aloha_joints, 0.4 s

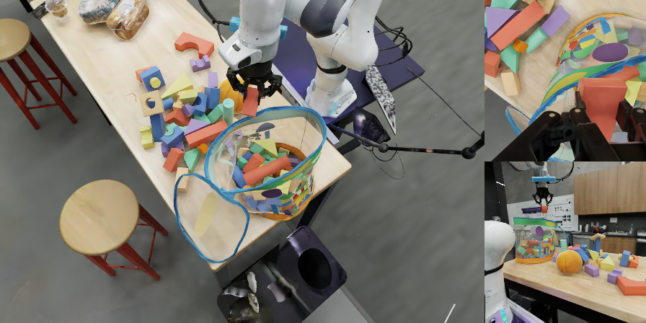R joints 15 -22 -1 -115 -1 97 -32, 441 104 354, 6 1 -100, -71 70 -4, 29. Camera 770 551 1073, -25 -38 -89, -83 55 0
[0.264, -0.392, -0.024, -2.006, -0.016, 1.687, -0.556, 0.35]

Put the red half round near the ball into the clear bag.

[0.310, -0.142, 0.074, -1.976, -0.054, 1.847, -0.437, 0.00]
